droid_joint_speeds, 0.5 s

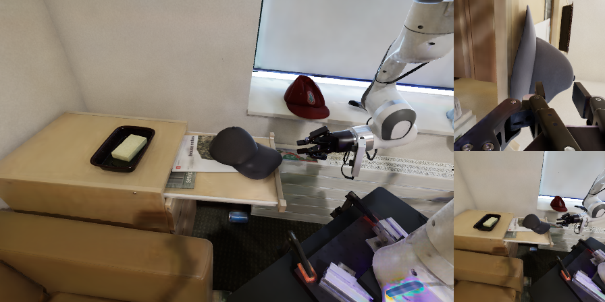R joints -34 49 -17 -122 80 91 -84, 423 -156 50, 55 79 -27, 16 22 96, 38. Camera 76 408 525, 62 -44 -65, -54 -84 6

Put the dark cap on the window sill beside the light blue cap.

[-0.17, 0.37, 0.11, 0.32, -0.01, -0.22, -0.04, 0.59]
